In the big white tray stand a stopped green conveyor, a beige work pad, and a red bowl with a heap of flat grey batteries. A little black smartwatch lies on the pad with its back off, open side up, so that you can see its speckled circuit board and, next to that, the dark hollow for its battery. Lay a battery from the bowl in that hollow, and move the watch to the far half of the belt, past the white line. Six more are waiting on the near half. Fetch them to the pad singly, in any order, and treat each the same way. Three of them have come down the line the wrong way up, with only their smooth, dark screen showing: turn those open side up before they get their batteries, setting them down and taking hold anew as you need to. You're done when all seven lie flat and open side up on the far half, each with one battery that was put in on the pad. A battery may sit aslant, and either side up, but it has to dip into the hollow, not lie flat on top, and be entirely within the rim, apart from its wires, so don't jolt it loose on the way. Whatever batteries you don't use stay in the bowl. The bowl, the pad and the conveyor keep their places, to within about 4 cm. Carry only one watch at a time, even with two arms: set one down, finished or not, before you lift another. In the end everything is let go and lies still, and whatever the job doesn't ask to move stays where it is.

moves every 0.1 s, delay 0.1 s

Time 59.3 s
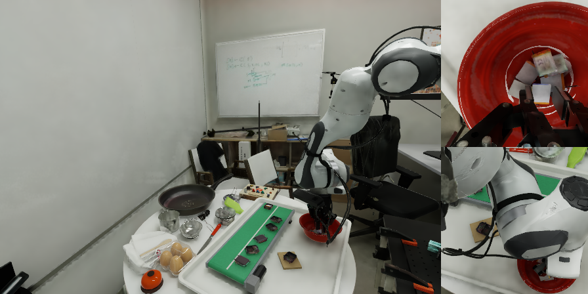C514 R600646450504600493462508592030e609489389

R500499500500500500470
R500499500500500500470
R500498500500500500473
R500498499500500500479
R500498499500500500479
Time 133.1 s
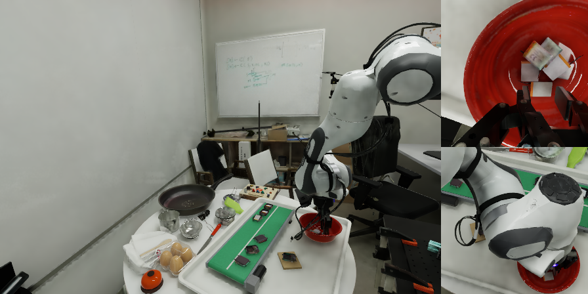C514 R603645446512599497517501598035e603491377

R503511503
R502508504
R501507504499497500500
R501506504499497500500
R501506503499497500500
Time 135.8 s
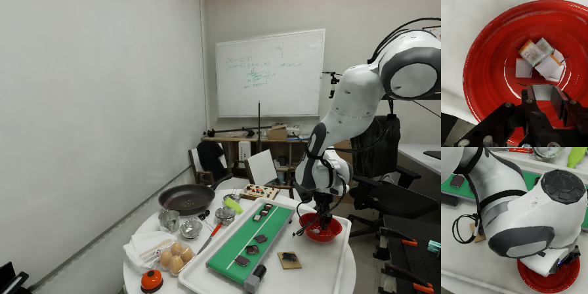C514 R601640449507600499511500599026e606487376

R504464490500486506490
R504474490500486504490
R504484492501489502490
R505490495501492500490
R505494497501495499490
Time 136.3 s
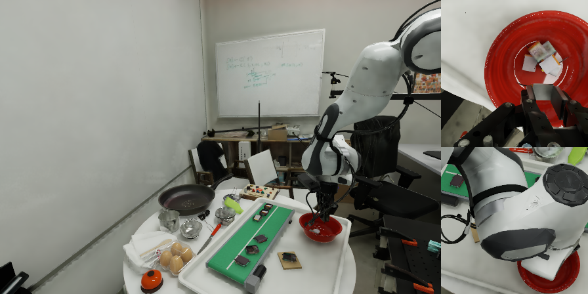C514 R601630446499600499497501600026e615477376

R505495498501497499490
R505496500
R505495500
R504496500
R502496500
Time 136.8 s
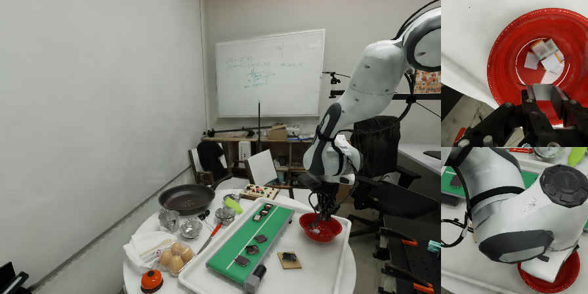C514 R602629446500600500494500600026e616476375

R501497500
hold
hold
hold
hold
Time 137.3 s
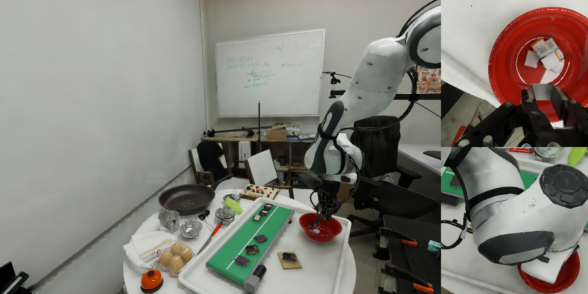C514 R602628446500600500493500600026e617475375

hold
R497501498500498499490
R493501496500496499490
R483502489501488499490
R475502484502482499490
R460502474503470499490
R449502467503461499490
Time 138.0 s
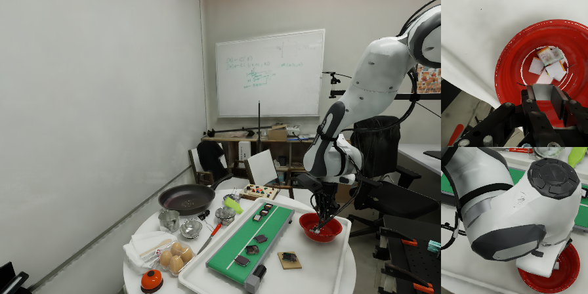C514 R599628443501600501485499599026e617475374

R438503459503453498490
R431503456503448497490
R429503457503447497490
R430505459503446496490
R439511466503452496490
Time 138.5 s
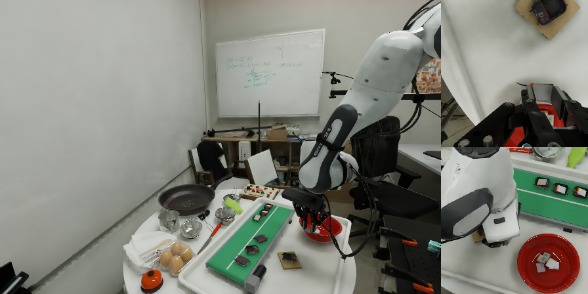C514 R577628427502600505435497576026e615475364

R447517473503457495490
R462528484503467495490
R472535492503475495490
R483538500502484496490
R490538504501490497490
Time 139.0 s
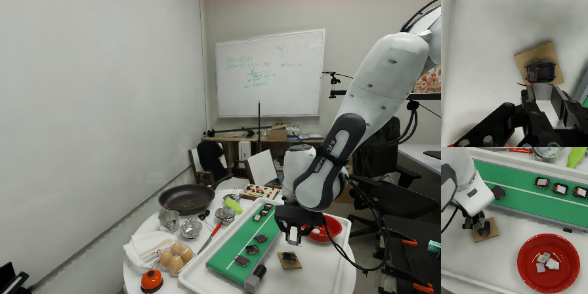C514 R557631413502600509406499534026e610479358

R494531507501494498490
R496524507500497499490
R496517506
R495513504
R495512503
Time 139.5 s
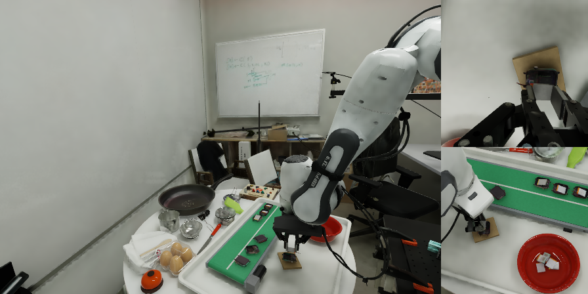C514 R557638414504599512404500529026e605485357

R496511503
R497511503
R498508503
R499505501
hold
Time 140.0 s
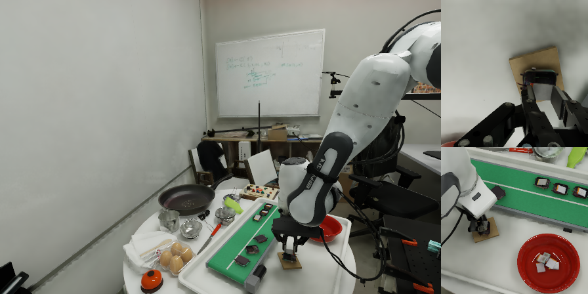C514 R556640415503599511404500528026e603487359

hold
R500498499
R501498499
R501498499
R501498499
R501498499
R501498499
R501498499
R501498499
R501499499
R501501500501500500490
R501503500502500499490
R501506500
R501508500503500499490
R502509501503500499490
R502510501503500499490
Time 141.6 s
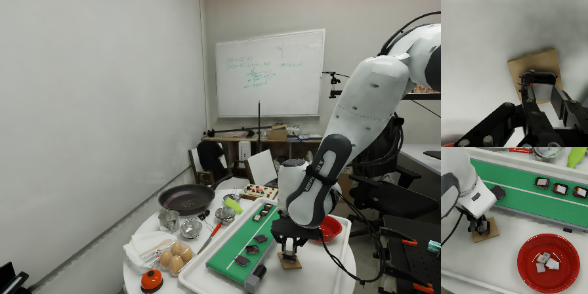C514 R555641415503599511404500527026e603488358

R502509501503501499490
R501508501
R500507501
R500506501
R500505501
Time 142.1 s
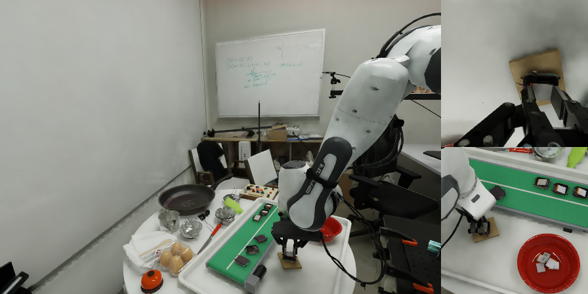C514 R556642415504599512404501527026e602489358

R500505501
R500505501
R500504501
R499502502
R498500502501500500537
R498499503500500500537
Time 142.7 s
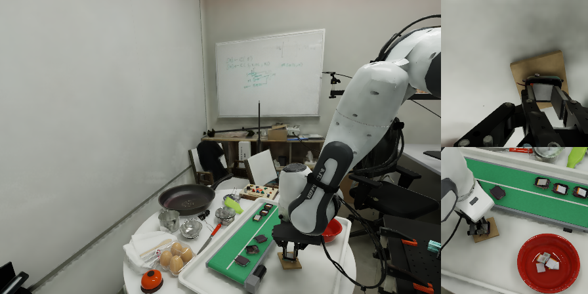C514 R556644414504599514404501527026e601490357

R499499502500500500537
R500499501500500500528
R500500500499500500519
R500500499499500500510
hold
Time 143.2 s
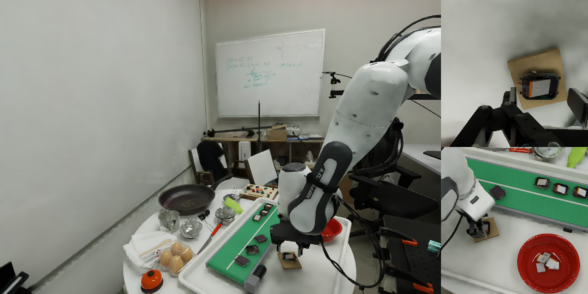C514 R555644415504599514404500528063e601490357

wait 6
R501501499498500500500
R501503499496500501500
R500505498493499501500
R500506499491498502500
R499505499490498503500
R499504499490498503500
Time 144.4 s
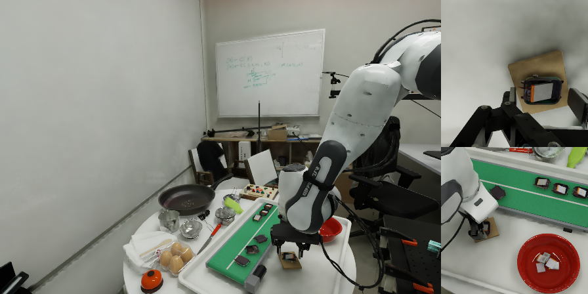C514 R556646415503599510404500529063e601491360

R499501498491498502500
R498498496493498502500
R498496495496498501500
R499495494497498501500
R500495494498497500500
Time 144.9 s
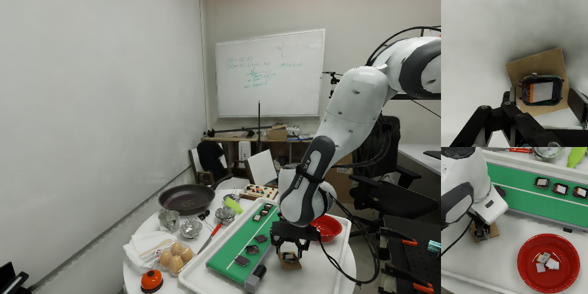C514 R555648416501600502404500529063e601491368

R501496494498497500500
R501496496
R502497498
R503498499
R504499500
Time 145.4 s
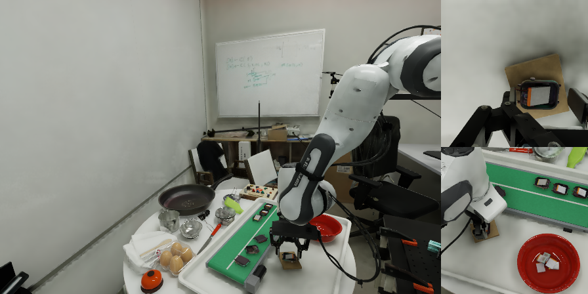C514 R555647415500600500404500527063e602490368

R504500500
R503500500
hold
hold
hold
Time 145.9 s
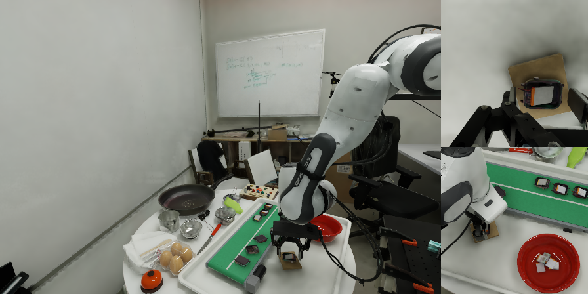C514 R556647414501600500404501527063e602490368

hold
R500500501500501500460
R500500501500501500460
R500500501500501500460
R500500500500500500460
R500500500500500500460
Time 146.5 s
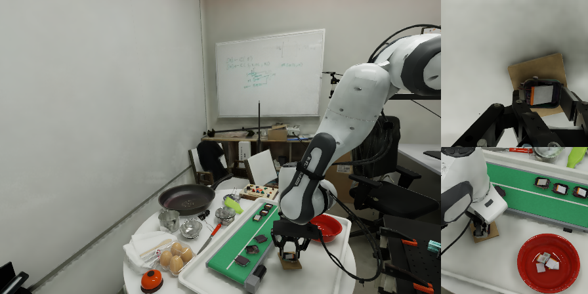C514 R556647415501600500404501527044e602490368

R500500500500500500460
R500500500500500500460
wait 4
R500499500
R500498500
R500492500
R500485500
R499473502500499500490
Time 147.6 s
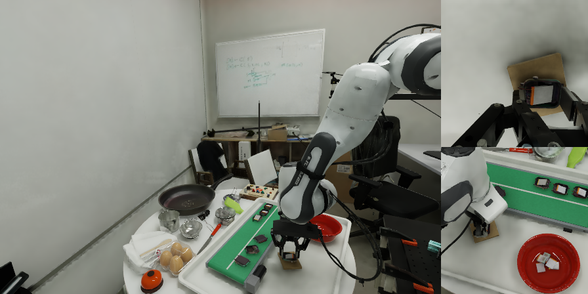C514 R555646415500600500404500527044e603489368

R498462503500497499490
R493457510501489499490
R488456515501482499490
R478467529501469499490
R470478542501459498490
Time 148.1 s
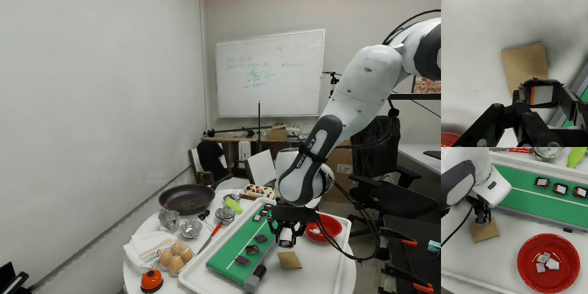C514 R552634418499600500401499516044e607483368

R458490557501448498490
R450499568501442498490
R447509571502441498490
R446516569502442498490
R452524557502450497490
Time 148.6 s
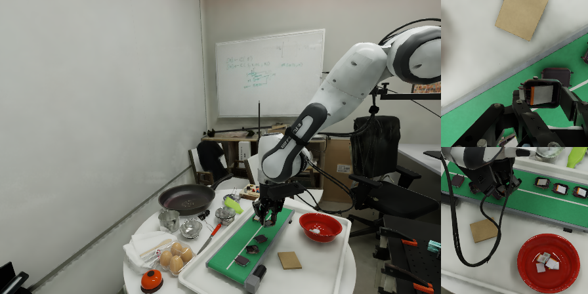C514 R539625437498600499411498454044e608486378

R457528546502458497490
R466532532502470497490
R474534522502479498490
R482532513502487498490
R487530508502492498490
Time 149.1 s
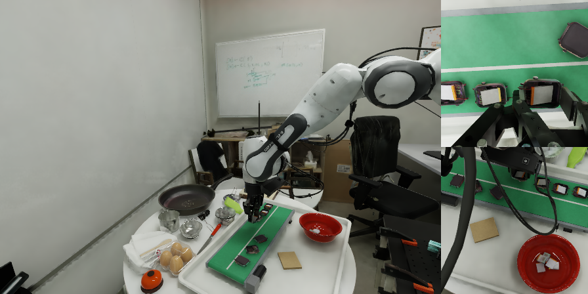C514 R529631451499600499438499421044e603498388

R490524506502495498490
R492520505502496498490
R493515505502497498490
R493513505502497499490
R494511505501497499490
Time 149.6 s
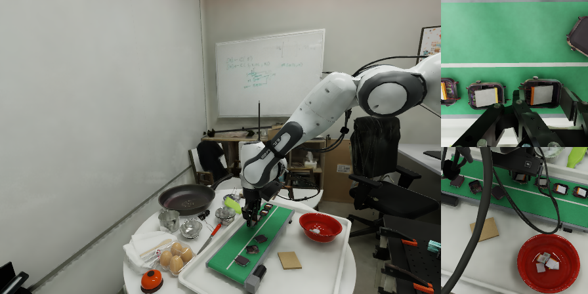C514 R527636452500600499441499419044e601503390

R494511504501498499490
R495510504501498499490
R495510503502498498490
R495510503502498498490
R495510503502498498490
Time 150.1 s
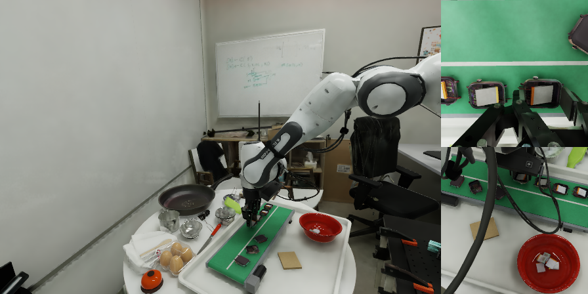C514 R527636452499600499441499419044e600503390

R496510502501498498514
R497508502501499499512
R498504501501500499512
R499500501500500500505
R500498500
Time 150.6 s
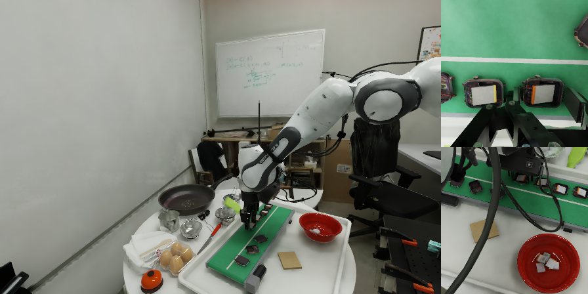C514 R526640453501600500443501418056e599506391

R501497500
R501498500
R502498499
R502498499
R501498498
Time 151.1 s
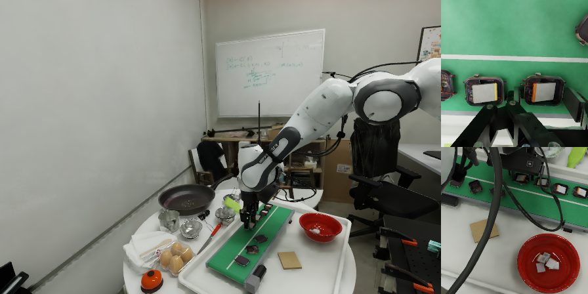C514 R525639453501600500443501418055e599507391

R501498498
R501498498
R501498498
R501498499
R501498499
R502499499
R502500499
R502500499
R502500499
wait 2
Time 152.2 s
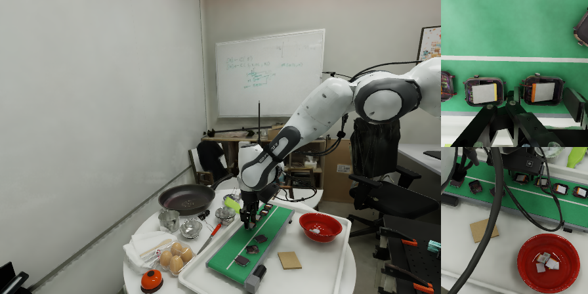C514 R526639453501600500443500418055e599506391

hold
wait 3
R499496500
R499491500501500500500
R500483498503502501500
R502476495505504502500
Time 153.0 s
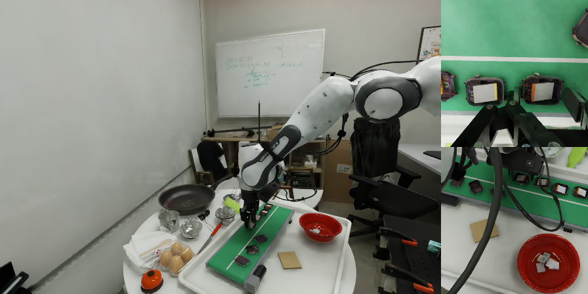C514 R526638453500600500443500418055e600505391

R504473489511508505508
R506473485517512508508
R511480476524517512506
R515486469528520516500
R518492465530522520500
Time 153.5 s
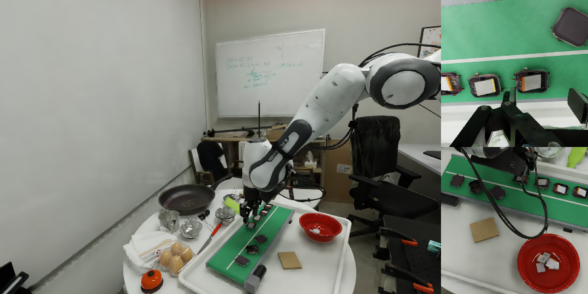C514 R525630449493598516432507427063e601497380

R519494465530523523500
R518494471528521525500
R514494479528519525500
R508497490524515522500
R502499498522511519500
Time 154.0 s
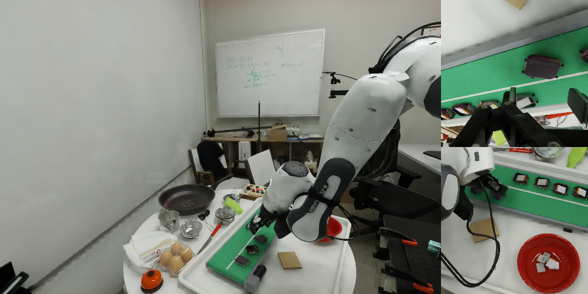C514 R533631433478585548413506451063e597498350

R495500506517507514500
R492500512513504510500
R489497514510502507500
R486494514508500506500
R484491512506499505500
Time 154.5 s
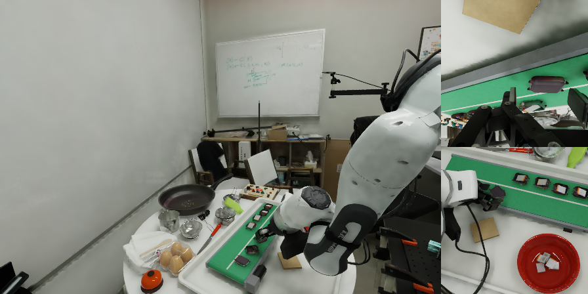C514 R536634430475575561409502459063e595510334

R483490510505499505500
R484490508505499504500
R485491508505499504500
R485491508505499504500
R487493507504499503500
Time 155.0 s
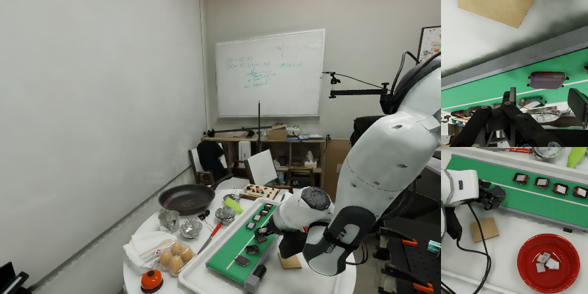C514 R535633431473573562408501460063e595512334

R491496504504499502500
R496499502
hold
hold
hold
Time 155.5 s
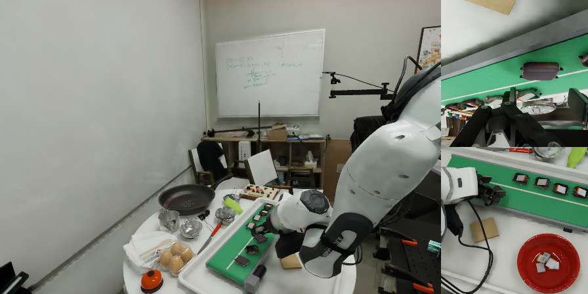C514 R532632433471570565409500459063e594515332

hold
R501498500
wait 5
R501503498499499499500
R501506498
R501511498499497499500
R501515498499497499500
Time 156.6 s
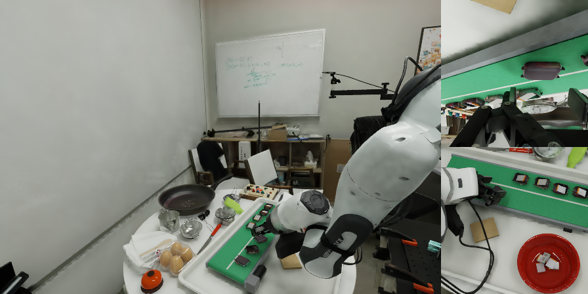C514 R532632433471570566409500459063e594516332

R500516499499497499500
R499516501499497500500
R498513502500497500500
R497511503
R497509503
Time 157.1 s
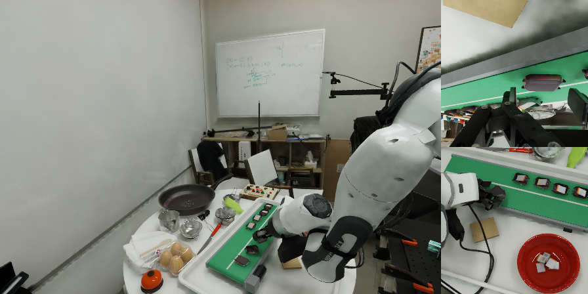C514 R533636432470570564409500458063e593516334

R496508502
R496508502
R496508502
R497507503
R498505503
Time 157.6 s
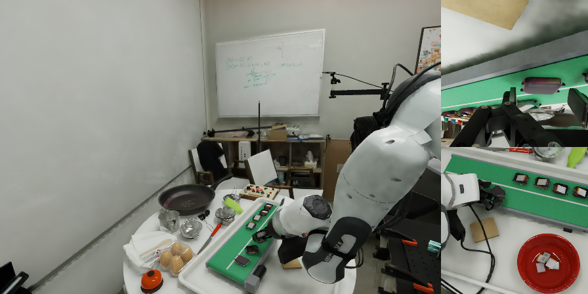C514 R533637432469571564410500457063e593517335

R499503502
hold
R500499498499500500460
R500499498499500500460
R500499498499500500460
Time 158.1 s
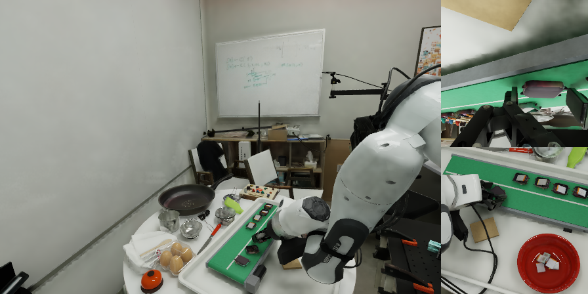C514 R532638433469570564410501456060e592518336

R501498499499501500460
R501498499499501500460
R501498499499501500460
R501498499499501500460
R501499499
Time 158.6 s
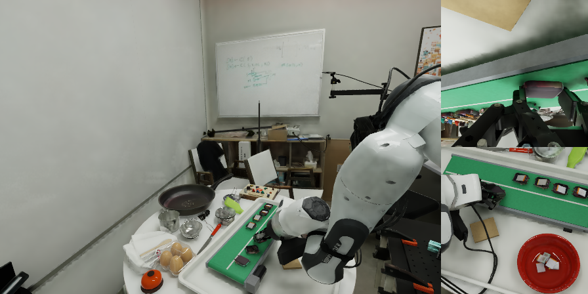C514 R532638433469570564411501455043e592518336

R502499499
R502499499
R503500500
R503501499
R503501499
R503501499
R503501499
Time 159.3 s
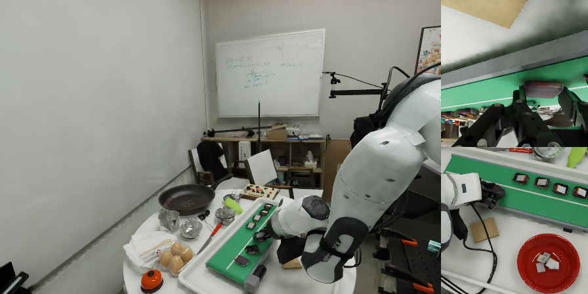C514 R532638433469570564410500456043e592518336

R502501499
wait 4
R500499500
R500498500
R500492500
R500487500
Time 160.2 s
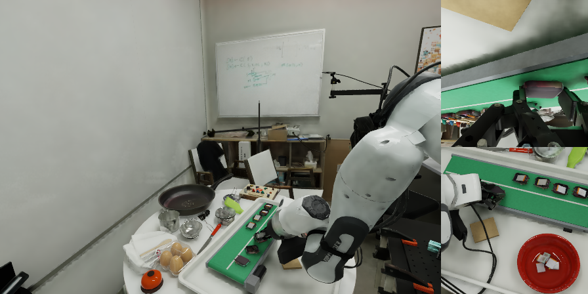C514 R533638432469571563410500456043e593517336

R501479499502497496490
R503472499504495492490
R507471496507488481490
R511472492510482472490
R516479487513473460490
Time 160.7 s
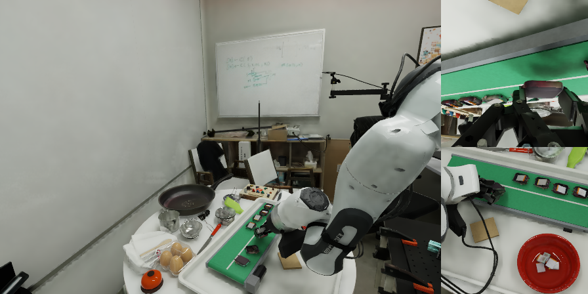C514 R533632432473572564413509452043e595513332

R520484486515467452490
R523489485515462445490
R523490488514460442490
R521491490512458440490
R519491492509458439490
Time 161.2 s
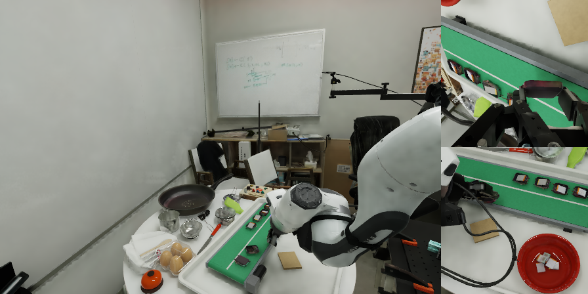C514 R542629425494575565462559429043e602509320

R517491492505458438490
R513491490502459438490
R510491489497460438490
R508492487494461438490
R506500486491466443490
